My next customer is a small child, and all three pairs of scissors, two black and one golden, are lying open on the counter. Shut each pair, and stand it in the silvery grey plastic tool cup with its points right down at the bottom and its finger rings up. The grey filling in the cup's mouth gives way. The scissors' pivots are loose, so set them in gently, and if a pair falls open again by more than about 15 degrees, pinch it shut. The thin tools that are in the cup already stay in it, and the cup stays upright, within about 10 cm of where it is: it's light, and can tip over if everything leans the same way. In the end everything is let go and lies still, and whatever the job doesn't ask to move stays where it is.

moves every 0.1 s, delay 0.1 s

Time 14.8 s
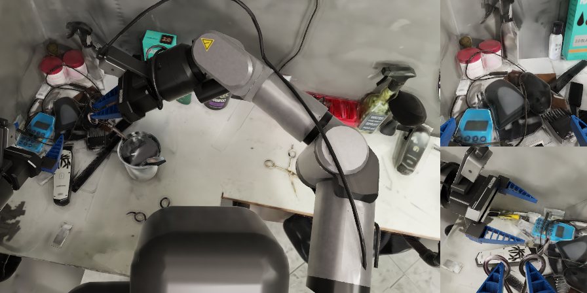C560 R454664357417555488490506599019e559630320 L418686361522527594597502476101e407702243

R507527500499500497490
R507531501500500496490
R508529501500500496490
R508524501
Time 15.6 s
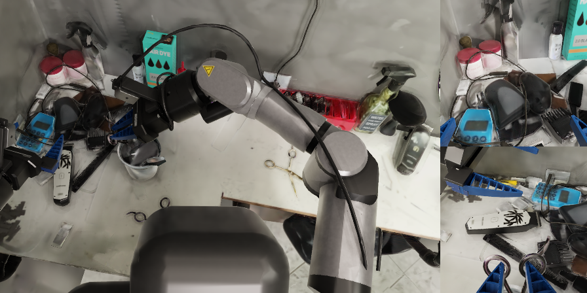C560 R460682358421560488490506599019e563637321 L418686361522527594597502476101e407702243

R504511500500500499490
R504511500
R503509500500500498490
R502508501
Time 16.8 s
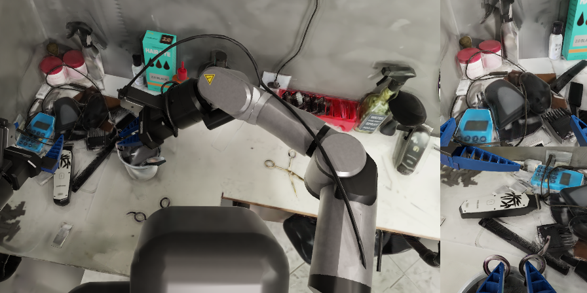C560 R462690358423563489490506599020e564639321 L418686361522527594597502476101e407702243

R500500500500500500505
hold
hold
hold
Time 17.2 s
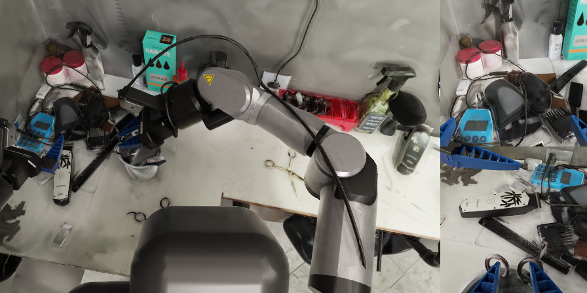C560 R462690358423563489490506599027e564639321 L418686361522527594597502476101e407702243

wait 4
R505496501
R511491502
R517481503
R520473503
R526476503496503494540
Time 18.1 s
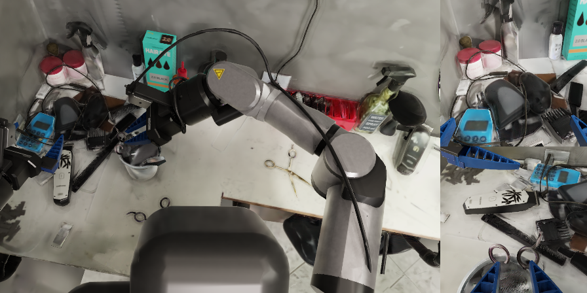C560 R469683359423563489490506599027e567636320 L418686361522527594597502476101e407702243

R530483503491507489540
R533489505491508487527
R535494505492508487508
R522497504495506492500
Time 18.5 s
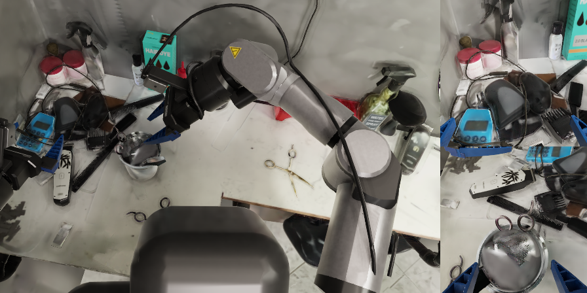C560 R482679360434574486503521598067e569629319 L418686361522527594597502476101e407702243

R523500504496506492500
R532504502494507489500
R527502504496506492500
R526504504496506492500
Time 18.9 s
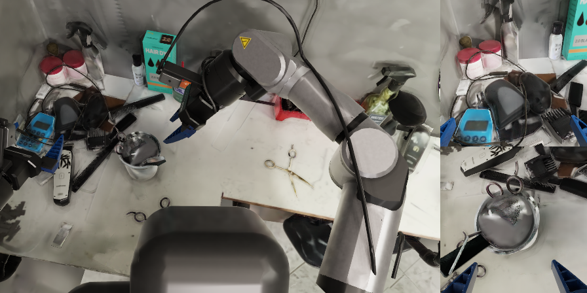C560 R492680361442580486514527595067e570625318 L418686361522527594597502476101e407702243

R532508502494508490500
R530507503495507491500
R530508503496507491500
R533509503496508490500
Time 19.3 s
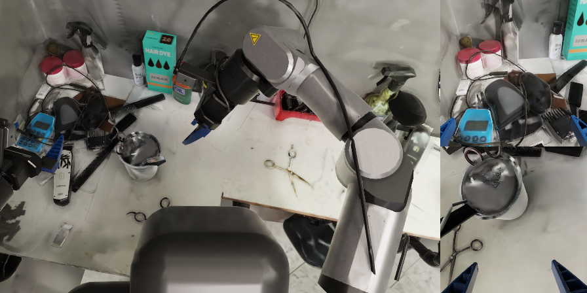C560 R504683362451586485528531591067e571624317 L418686361522527594597502476101e407702243

R531509502496507491500
R530510501496507491500e503492496
R533512501497508490500e504492496
R533511503497508490500
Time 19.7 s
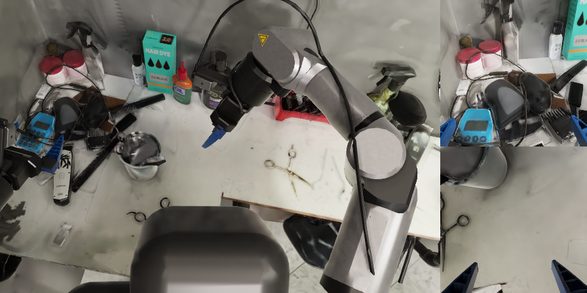C560 R518688362462591485542532585067e573622316 L418686361522527594597502476101e407702243

R532512501497508491500
R533514501497509490500
R532513501497508490500
R532512501498508490500
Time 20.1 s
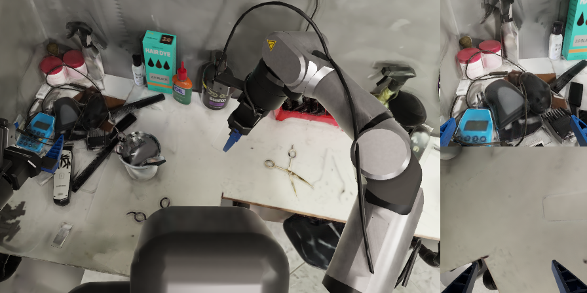C560 R531693362473595484555529578067e575622315 L418686361522527594597502476101e407702243

R534513501498509490500
R531513500498508491500
R530514500498508491500
R532515500498509489500e508508500
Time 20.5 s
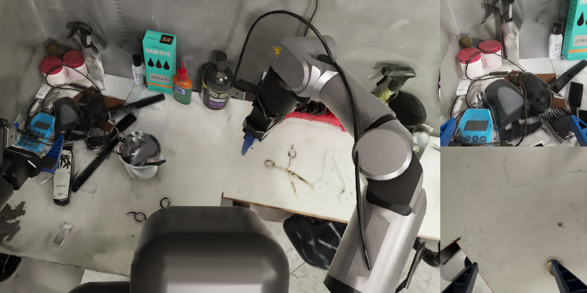C560 R543699363484597485568522570067e577622315 L418686361522527594597502476101e407702243

R529513500499508490500e507509500
R524512499499508493500
R525512499499509492500
R523511500500508492500
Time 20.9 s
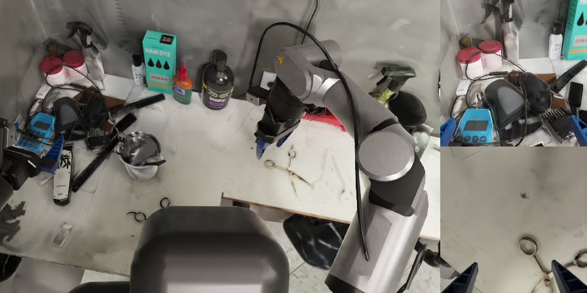C560 R555704363495599485579513560067e579624315 L418686361522527594597502476101e407702243

R515507500500504494500
R513506500500504495500
R512506500500505495500
R511505500500504495500
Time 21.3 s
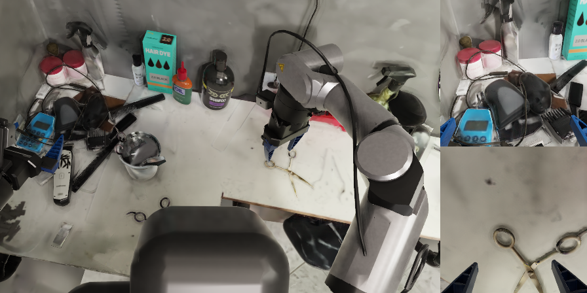C560 R561707363502599485584507554067e579625315 L418686361522527594597502476101e407702243

R508504500500502496500e503507501
R506504500500502497500e503507501
R504504499
R505502499500502498500
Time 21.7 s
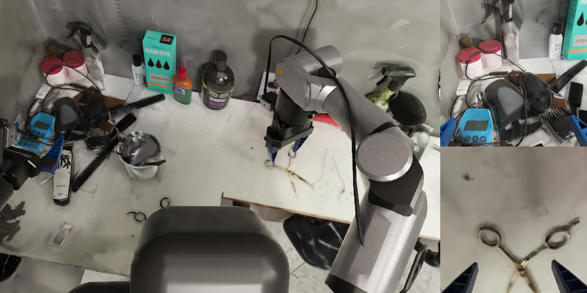C560 R563708363505599485586503551067e580627315 L418686361522527594597502476101e407702243

R506502500500502497500
R505502500500502498500
R505501501500502498500
R504501501
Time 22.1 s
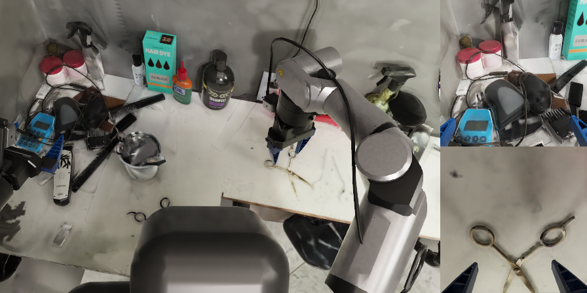C560 R565709363507599485587501549067e580627315 L418686361522527594597502476101e407702243

hold
hold
hold
R498505503
R496509507500501499500
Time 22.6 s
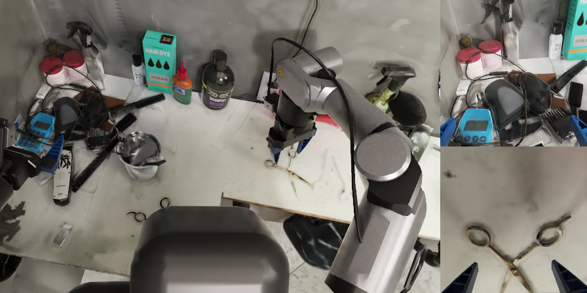C560 R565710364508599485588500548067e579628316 L418686361522527594597502476101e407702243

R495511509
R495511509500502500500
R497511504
R499510500
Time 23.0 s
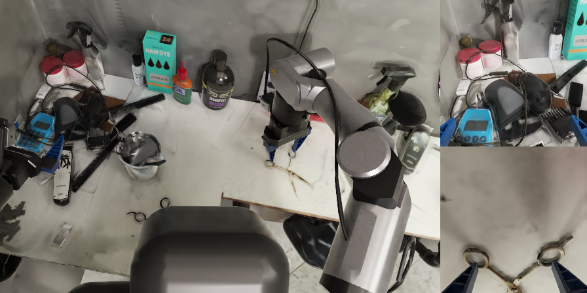C560 R564714367508598485589500546067e575631318 L418686361522527594597502476101e407702243

R500507499
R501506499
R501505499
R500504499
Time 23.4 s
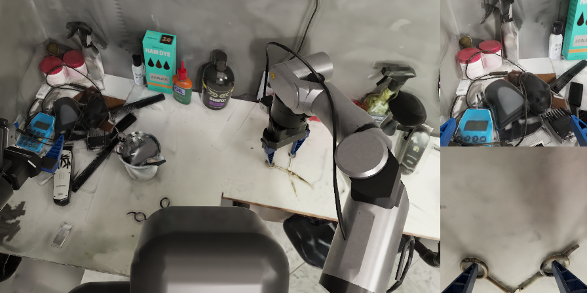C560 R564717366508598485589500546067e575632318 L418686361522527594597502476101e407702243

R500502499500500500460
R500502499500499500460
R501502499500499500460
R501500499500500500465e503504500
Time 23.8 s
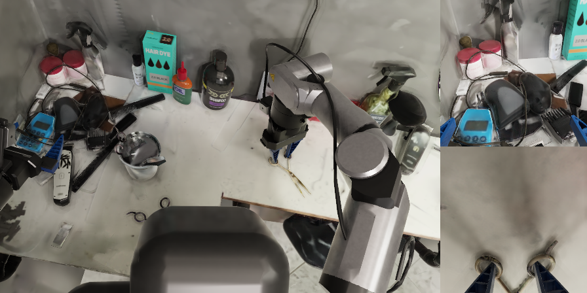C560 R564717366508599485588500547022e575633318 L418686361522527594597502476101e407702243

R501500500500500500478
R499500499500500500481
R499500500500500500481
R499500500500500500481
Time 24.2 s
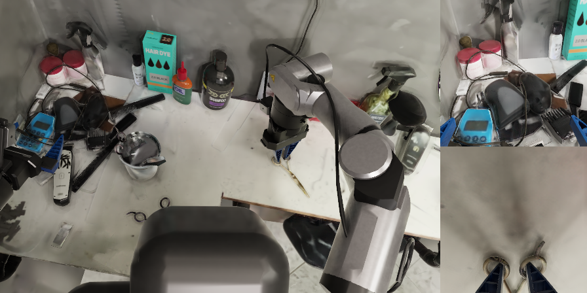C560 R564717366508599485589499546020e576633318 L418686361522527594597502476101e407702243

R500491500
R500482500
R493476501504498504490
R486476502507497508490
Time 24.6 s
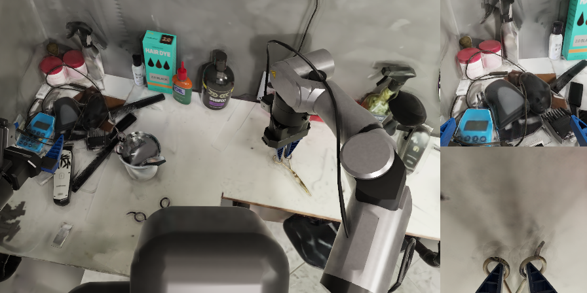C560 R563711366507599487588500547020e578630316 L418686361522527594597502476101e407702243

R480475502508496510490
R476475503508496509490
R471474503509497509490
R467474502509497509490
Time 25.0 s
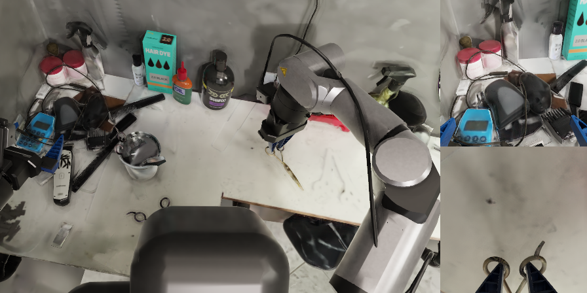C560 R554702367494600498586506551020e584624312 L418686361522527594597502476101e407702243

R480484501505497505490
R494494501
hold
hold
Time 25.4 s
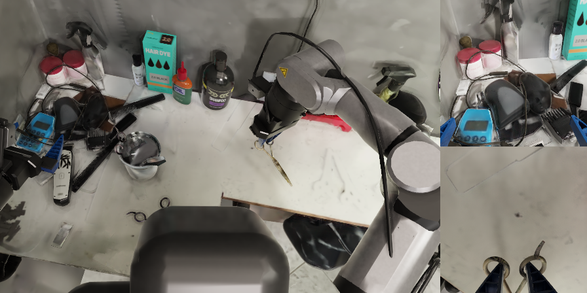C560 R549698367490599502584508554020e587622310 L418686361522527594597502476101e407702243

R493495501504499504490
R487492501507498507490
R480488501508497507490
R475485501508497507490
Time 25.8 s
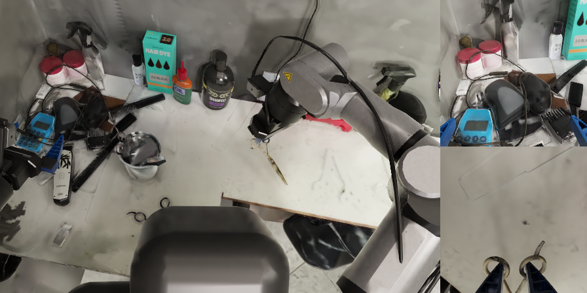C560 R544696368482598509582510556020e590621308 L418686361522527594597502476101e407702243

R470483501508497507490
R469482502508497507490
R478487501505498505490
R479487501505498504490
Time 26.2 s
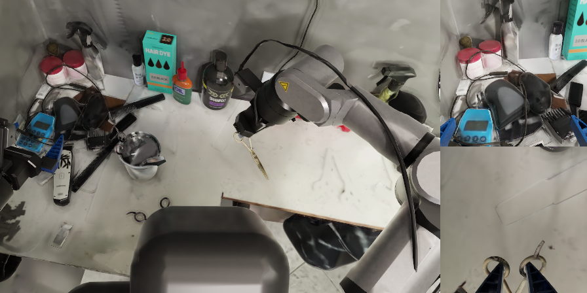C560 R533690368473595518579512560020e591619306 L418686361522527594597502476101e407702243

R472484502507498505490
R473485501506498504490
R473485501505498504490
R469484502506498505490
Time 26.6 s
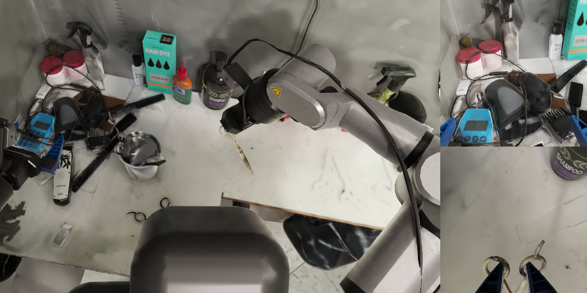C560 R522685369467591524577512562020e590617306 L418686361522527594597502476101e407702243

R470484501506497504490
R470484500506497504490
R467483501507498505490e493502505
R467483501506498504490e493503506
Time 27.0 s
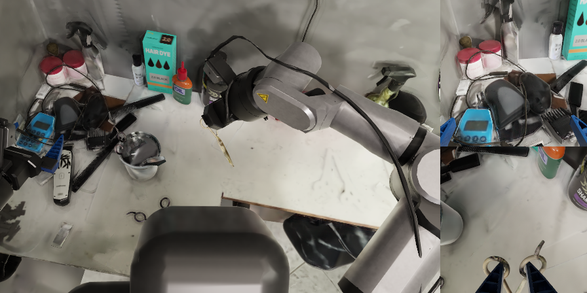C560 R510678370460586532575511565020e587616307 L418686361522527594597502476101e407702243

R467485499505497505490
R467485501506498505490
R468484501506498504490
R466484500507497504490
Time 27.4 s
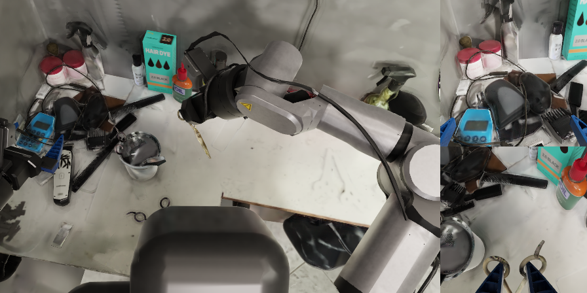C560 R497672370454581537573510568020e583616309 L418686361522527594597502476101e407702243

R466483500507498504490
R468485499506498504490e488504508
R467486500507498504490e488507509
R466488499506498505490
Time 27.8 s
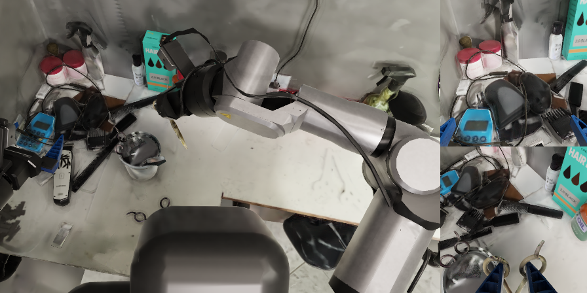C560 R484665371449573544571508570020e578615311 L418686361522527594597502476101e407702243

R469489498505497504490
R471488499506498504490
R473488501506499504490
R476492499506498503490e489506506
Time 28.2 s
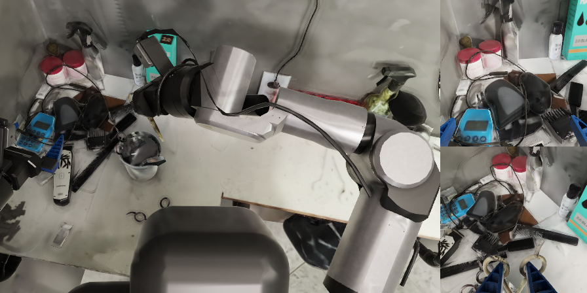C560 R472661371443566549569506572020e573616313 L418686361522527594597502476101e407702243

R484495500504499502490e493509506
R486497498502499502490
R487496500503499502490
R488496500503499502490
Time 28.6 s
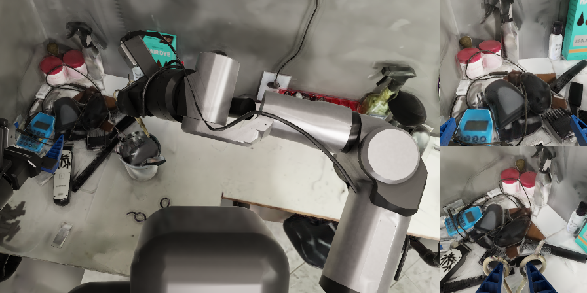C560 R466659371441562551568504573020e569618315 L418686361522527594597502476101e407702243

R490497500502499502490
R492498499502499502490e497509504
R494498500e498510505
R494499498501500501490
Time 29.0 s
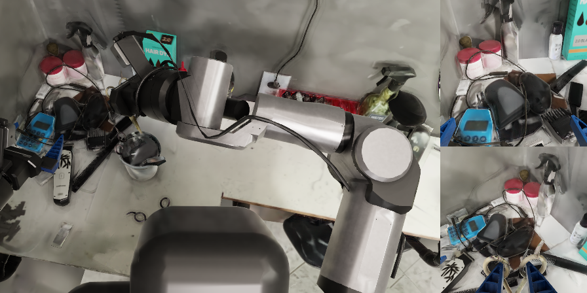C560 R463658371439559553567504574020e568619316 L418686361522527594597502476101e407702243

R494498500
R494499499501499501490
R495498500
R497499500
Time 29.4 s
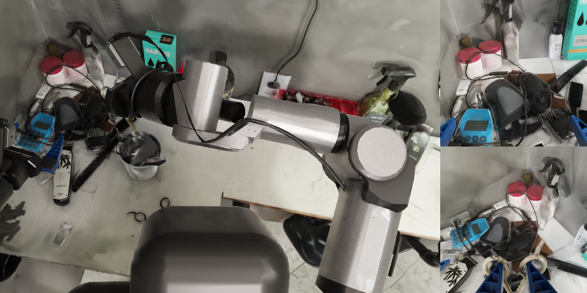C560 R461658371438558553567503574020e567620317 L418686361522527594597502476101e407702243

R498499500e499506502
Re500506502
hold
hold
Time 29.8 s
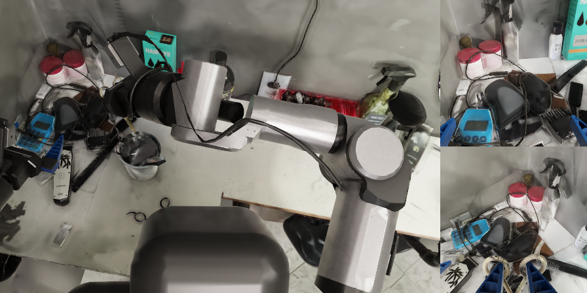C560 R460658371438558553567504574020e566622317 L418686361522527594597502476101e407702243

hold
R502514499500500499490
R503529497499500497490
R503527496497500497490
R503526495497500498490
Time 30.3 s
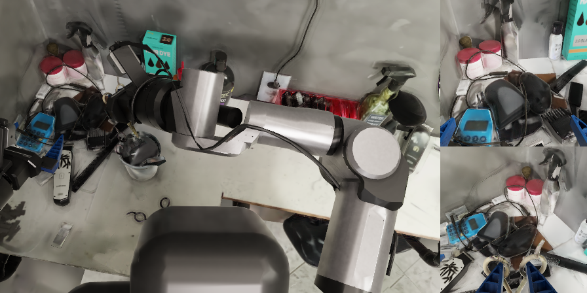C560 R461665371440560553567503574020e567625318 L418686361522527594597502476101e407702243

R506532494498500498490
R505530494498499497490e503520505
R505526495497499497490e501520504
R504524495496500497490
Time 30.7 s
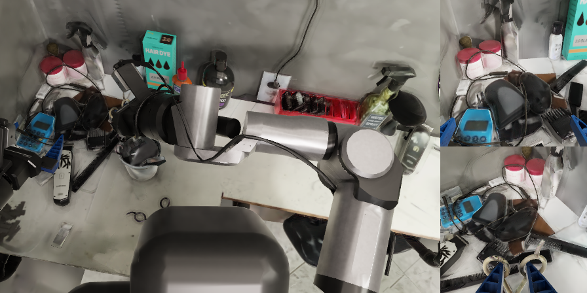C560 R463676369441563551567502574020e567629319 L418686361522527594597502476101e407702243

R505524495496500497490
R502515496498500498490
R502513496
R502512495499500499490e502515502
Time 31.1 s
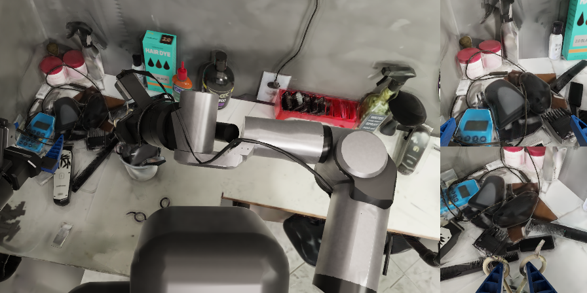C560 R465682368444566549567502574020e567633320 L418686361522527594597502476101e407702243

R503512496e502517502
R502509496
R502507497499500499490
R501504498
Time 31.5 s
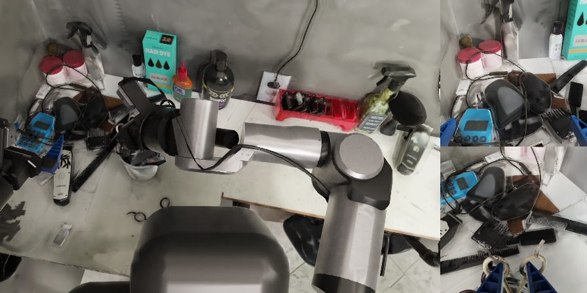C560 R466686367445568549567502574020e568638320 L418686361522527594597502476101e407702243

R501504499e500511501
R501504499499500500490e501513501
R501506497
R501506497498500499490
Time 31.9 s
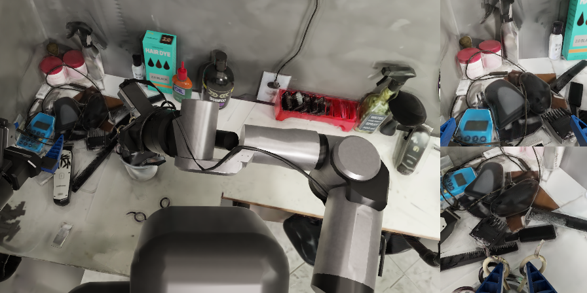C560 R466688367445568548568503574020e568640321 L418686361522527594597502476101e407702243

R501504498
R500502499500500500514
R500501500500500500508e500506500
R500501499500499500505
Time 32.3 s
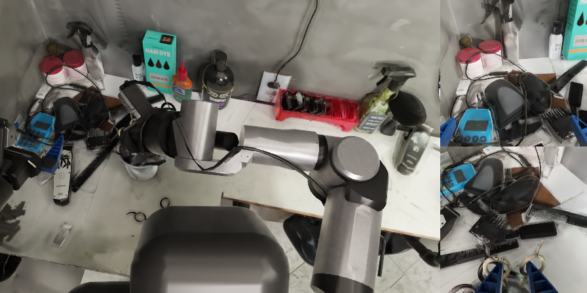C560 R466689366446569548568502574028e568641321 L418686361522527594597502476101e407702243

hold
hold
hold
hold
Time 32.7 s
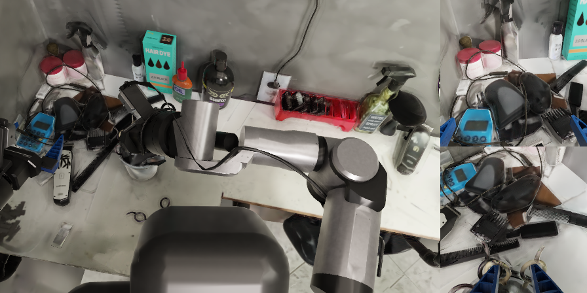C560 R466689366445569547567503574027e569641321 L418686361522527594597502476101e407702243

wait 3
R504495497
R508490493
R512480489
R514472487
R513473487503495495535
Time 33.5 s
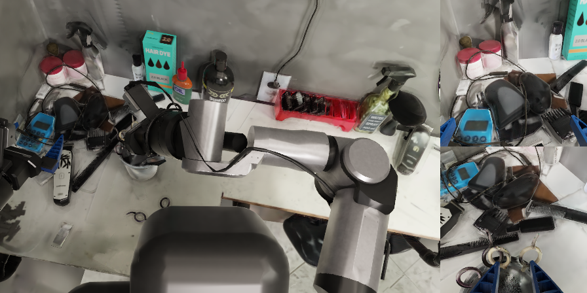C560 R471682362445569547567503574027e572638320 L418686361522527594597502476101e407702243

R511478487505489489535e503484497
R509482488506487488522e499485498
R507485488505487489500
R507490488505487488500
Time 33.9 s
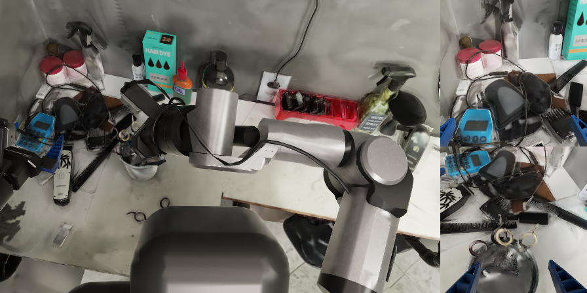C560 R476676356450575543551486585062e574632318 L418686361522527594597502476101e407702243

R505492489505486488500
R505496489505486489500
R504498489504486489500
R503501488504486489500
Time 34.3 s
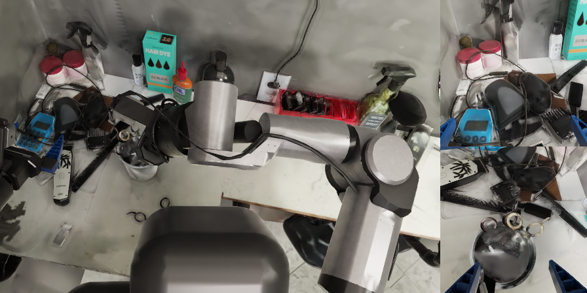C560 R478674351455581538528473592062e572627317 L418686361522527594597502476101e407702243

R502502489504486489500e495484497
R502505487503485489500e495484496
R503504490504485489500
R503506490503485490500
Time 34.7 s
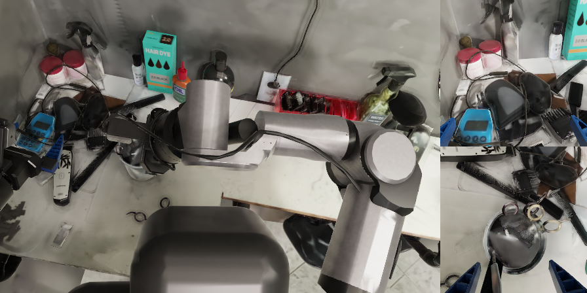C560 R479675347460585533502464593062e570622317 L418686361522527594597502476101e407702243

R502507489503484490500
R502509489502484490500e494490498
R501509489502484490500e493489497
R502509492503485491500
